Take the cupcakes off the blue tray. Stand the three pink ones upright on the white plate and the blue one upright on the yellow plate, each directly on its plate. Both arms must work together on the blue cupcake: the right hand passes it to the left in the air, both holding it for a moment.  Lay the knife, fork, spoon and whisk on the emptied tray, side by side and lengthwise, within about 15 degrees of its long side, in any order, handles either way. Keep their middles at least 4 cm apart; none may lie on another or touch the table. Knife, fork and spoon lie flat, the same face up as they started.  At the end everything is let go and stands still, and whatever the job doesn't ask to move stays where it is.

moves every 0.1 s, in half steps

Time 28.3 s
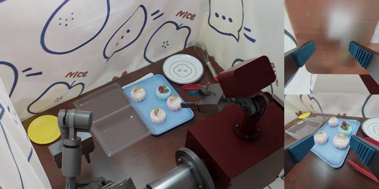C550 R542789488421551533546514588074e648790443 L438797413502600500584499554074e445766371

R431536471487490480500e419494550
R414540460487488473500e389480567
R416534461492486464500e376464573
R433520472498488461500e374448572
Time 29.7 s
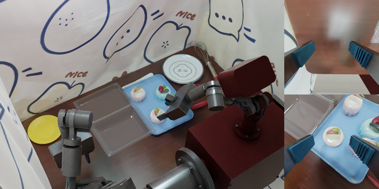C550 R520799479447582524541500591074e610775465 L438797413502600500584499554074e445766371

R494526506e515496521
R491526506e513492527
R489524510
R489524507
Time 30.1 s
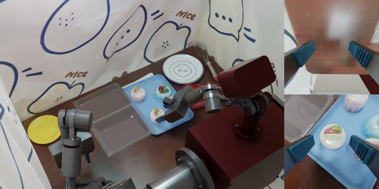C550 R518804480447582524541500591075e613775467 L438797413502600500584499554074e445766371

R487524506
R489522507
R487522506e503492514
R486522508e501490517
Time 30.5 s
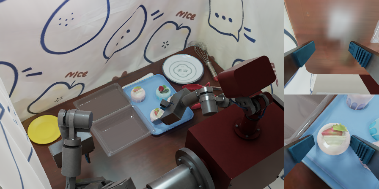C550 R515810481447582523541500591075e613774468 L438797413502600500584499554074e445766371

R491514506
R496506502500500500495
R498502499500500500495
R500500500500500500493
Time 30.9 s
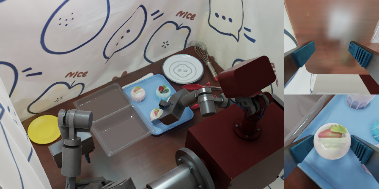C550 R514811482448582524541500591069e613774469 L438797413502600500584499554074e445766371

R500500500500500500493
R500500500500500500493
R500498500500500500493
R500500500500500500493
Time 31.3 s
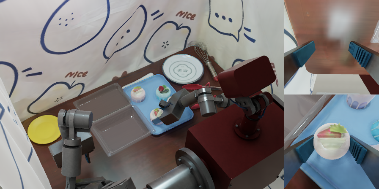C550 R514811482448582524541500591060e613774469 L438797413502600500584499554074e445766371

R500500500500500500493
R500500500500500500493
R499500502500500500495
R500500500500500500495
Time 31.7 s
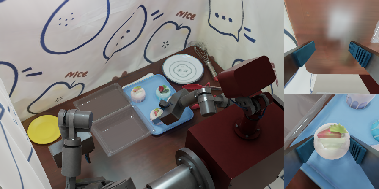C550 R514811482448582524541500591059e613773469 L438797413502600500584499554074e445766371

R503474507500500500506
R504450512
R508428536
R516420557
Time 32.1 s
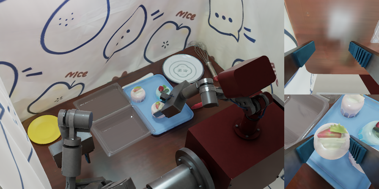C550 R515803485448582523541501591059e611770473 L438797413502600500584499554074e445766371

R518418566e500452559
R518420566e501448558
R515436552
R511454535
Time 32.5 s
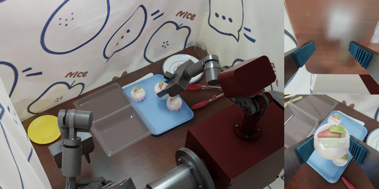C550 R519785499447581524541500591060e611760483 L438797413502600500584499554074e445766371

R504476519
R501494506
hold
hold
R498500511500502500500e500500500
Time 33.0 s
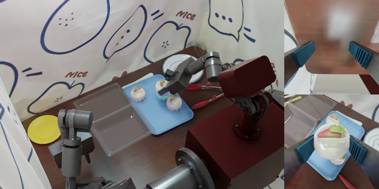C550 R520784501448582524541500591059e611759485 L438797413502600500584499554074e445766371

R495506537499510502500e499498502
R494512570498522503500e501498503
R498518600498530503500e498496503
R506526625498536503500e498494503
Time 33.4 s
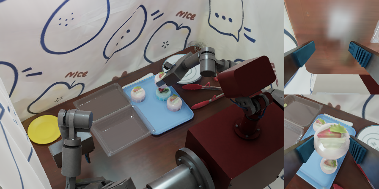C550 R519788517451582531556502583059e610758485 L438797413502600500584499554074e445766371

R519534638498540503500e497492505
R535542643499540502500e497492505
R548546641501538498500e497492505
R556550628502536497500e495492504
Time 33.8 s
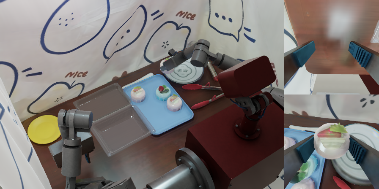C550 R528797547462582544578502563060e610757486 L438797413502600500584499554074e445766371

R561548609502532497500e498494503
R559542587500526496500e498494503
R549532562499520497500e498496503
R528520534501512498500e502500501
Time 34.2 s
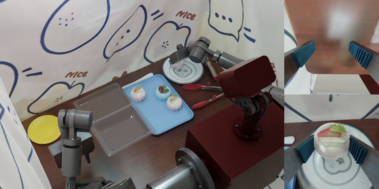C550 R539805564473582550588500548060e609756487 L438797413502600500584499554074e445766371

R511508512e502500501
hold
hold
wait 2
R500512500
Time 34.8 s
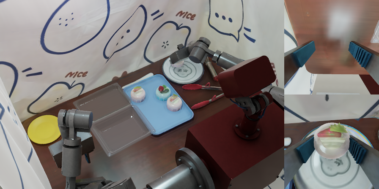C550 R540806565473582550588500547060e609755487 L438797413502600500584499554074e445766371

R500524500
R500522500
R500510500500500500515
R498502499500498500515
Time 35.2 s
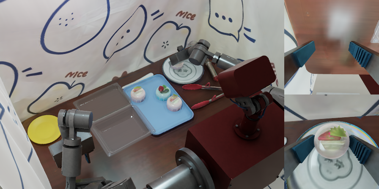C550 R540809565473582551588500547071e610756486 L438797413502600500584499554074e445766371

R500500500500500500506
hold
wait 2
R506480487
R511460476
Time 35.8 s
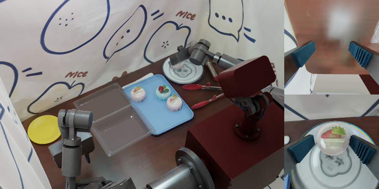C550 R540806563473582551588500547074e610757487 L438797413502600500584499554074e445766371

R509436470
R506418468
R500410467
R496408469
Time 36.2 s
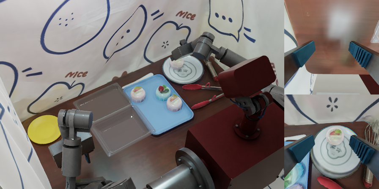C550 R541790556474582551588499547074e611755488 L438797413502600500584499554074e445766371

R496430476
R496450483
R498474492
R499494497e493504493
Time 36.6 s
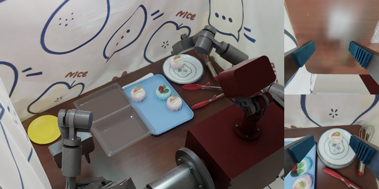C550 R541781553473582551588499547074e609752489 L438797413502600500584499554074e445766371

Re493506493
hold
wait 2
R498502496e498500499
R492506483497502501500e495500497
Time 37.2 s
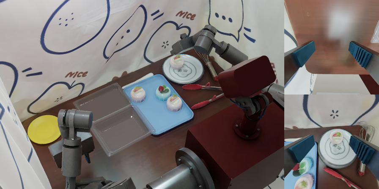C550 R540780553473582551588500547074e608752489 L438797413502600500584499554074e445766371

R484512466494506501500e488500493
R477518450494510498500e481500488
R472522435492512497500e477498483
R473524424492514497500e477500481
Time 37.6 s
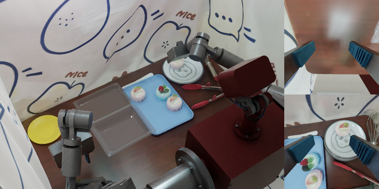C550 R535784542478585549592502538074e604752486 L438797413502600500584499554074e445766371

R473526415494516498500e473500478
R475528409495518497500e473500476
R481528407495518497500e470498472
R485526408498520496500e470500469
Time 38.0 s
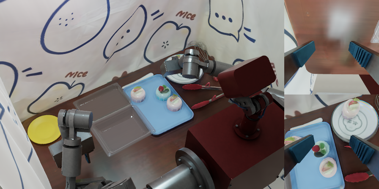C550 R531790523486587548597502524074e598751481 L438797413502600500584499554074e445766371

R491526409502522497500e470498469
R496522412504520498500e473498468
R501520420504518498500e474500470
R503516428507518497500e474498470
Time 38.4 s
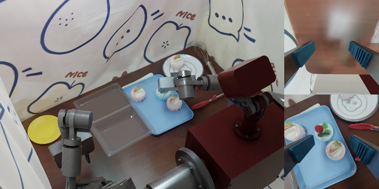C550 R530795505496585552600500508074e593751474 L438797413502600500584499554074e445766371

R506512438508518498500e478496472
R507508448509514501500e482498477
R507504459509512501500e487500480
R505504470506508502500e489498484
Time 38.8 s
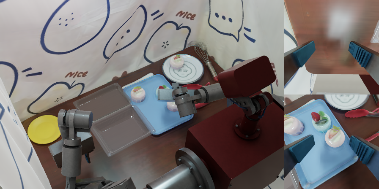C550 R531796494501582557600501498074e589751470 L438797413502600500584499554074e445766371

R502502482e495500492
R502500494e498500496
hold
hold
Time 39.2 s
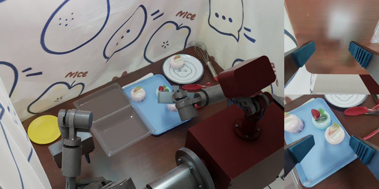C550 R531797493501582557600501498074e588751469 L438797413502600500584499554074e445766371

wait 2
R501506503500510500500
R502514508500518500500
R502518511500522500500
R503522514500526500500
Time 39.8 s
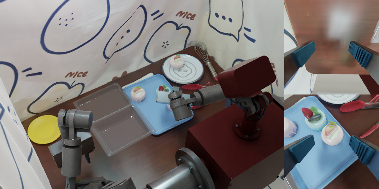C550 R533801494509582556599500483074e586748467 L438797413502600500584499554074e445766371

R502514511500520500500
R502512511501510498500
R503518514500508500500
R504522517500510500500
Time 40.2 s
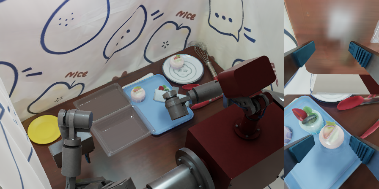C550 R533804497514582555597500475074e584742469 L438797413502600500584499554074e445766371

R505524515500510500500
R504514509
R502514508
R503520514
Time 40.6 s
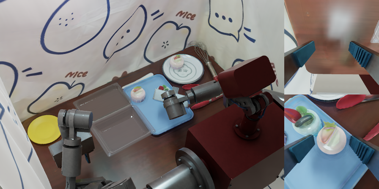C550 R534807499516582555596501471074e584742468 L438797413502600500584499554074e445766371

R505524515
R504514509e505524492
R501504503500500500495e504518490
R502502501500500500495
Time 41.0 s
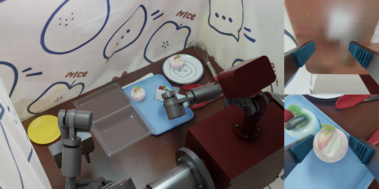C550 R535810502517582555596500471071e585745468 L438797413502600500584499554074e445766371

R500500500500500500493
R500500500500500500493
R500500500500500500493
R500500500500500500493
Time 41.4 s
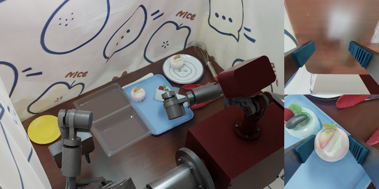C550 R535810502516582555596500471061e585745468 L438797413502600500584499554074e445766371

R500500500500500500493
R500500500500500500493
R500500500500500500493
R500500500500500500495
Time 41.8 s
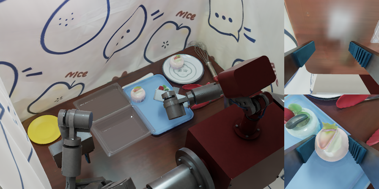C550 R535810502516582555596500471059e585745468 L438797413502600500584499554074e445766371

R500500500500500500506
R500482500
R500462500
R502440508
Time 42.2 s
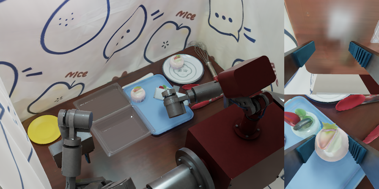C550 R535805501516582555596500471059e585744469 L438797413502600500584499554074e445766371

R505424515
R512428529
R517438541
R514454535
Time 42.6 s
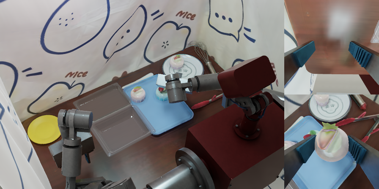C550 R537791507516582555596500472059e586742472 L438797413502600500584499554074e445766371

R511468524
R504486512
R501496503
R500500500
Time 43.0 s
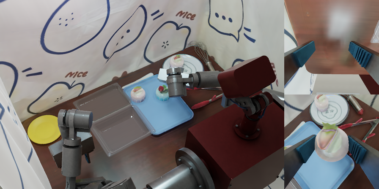C550 R538788510516582555596500471059e586742472 L438797413502600500584499554074e445766371

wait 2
R501502503e503502502
R500506512496494500500e509506508
R498512525493486500500e518514516
R502518539492484502500e526520523
R504522550489480502500e535524527
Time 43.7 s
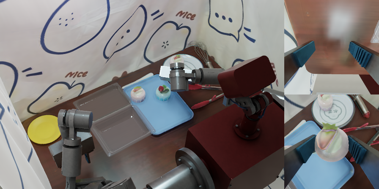C550 R538791516510585552598499482059e590745476 L438797413502600500584499554074e445766371

R509522560491476504500e540528530
R515518571492474505500e547532530
R522516578495474504500e550532529
R529512585500476504500e554532527
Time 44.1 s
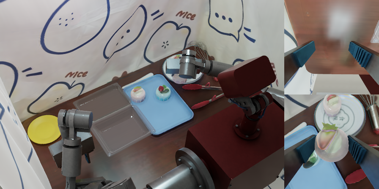C550 R540794529500587548600500500059e599751481 L438797413502600500584499554074e445766371

R539506588504478505500e555532525
R546502588508480503500e557530522
R550498586509482501500e552526519
R552494578510486499500e548522514
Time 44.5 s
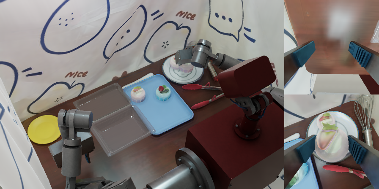C550 R550794549489585552598501518059e611757486 L438797413502600500584499554074e445766371

R549494564510490499500e541518510
R538494548507492500500e532514506
R522496528504496500500e518508505
R508498510e506504502
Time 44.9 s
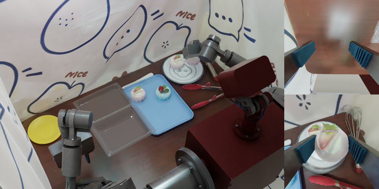C550 R557793558487582555597500523059e616760488 L438797413502600500584499554074e445766371

hold
hold
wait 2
R500512500
R502524501
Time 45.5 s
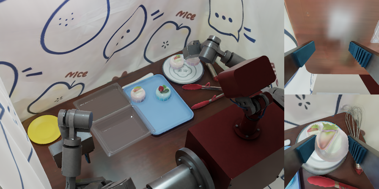C550 R557794558486582556597501523059e617760487 L438797413502600500584499554074e445766371

R502530501
R500530500
R500528500
R500528500
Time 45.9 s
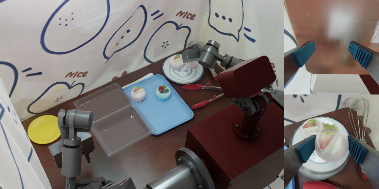C550 R557800558486582556597501523059e618763486 L438797413502600500584499554074e445766371

R500528500
R500526500
R501526498
R501528498e498514485
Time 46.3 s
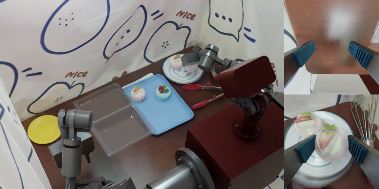C550 R557806558486582556597501523059e619765484 L438797413502600500584499554074e445766371

R500520500e496512488
R500508500500500500515
R500502500500500500515
R500500500500500500506
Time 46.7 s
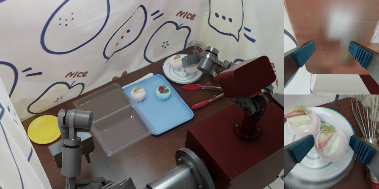C550 R557808558487582556597500523074e619766483 L438797413502600500584499554074e445766371

hold
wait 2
R503480488
R507458474
R497432472
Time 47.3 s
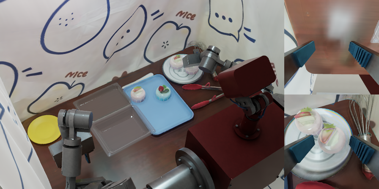C550 R558803554487582555597500523074e618766483 L438797413502600500584499554074e445766371

R486414477
R485426486
R489448491
R493474496
